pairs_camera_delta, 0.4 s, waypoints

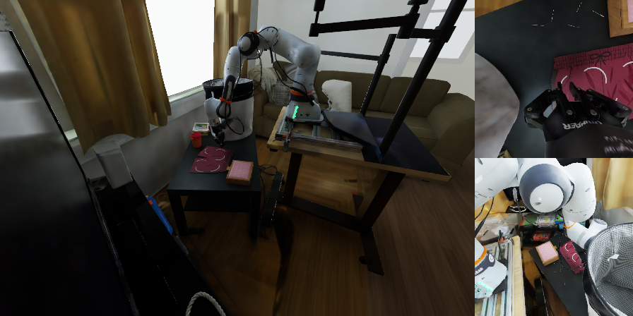R -112 -98 1399, 25 85 46, -35 52 -78, 26. Camera 744, 0 -83 -55

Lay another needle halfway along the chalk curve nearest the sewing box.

position x=+158 y=+49 z=-85 rotation rx=+2.5 ry=+15.4 rz=+14.6
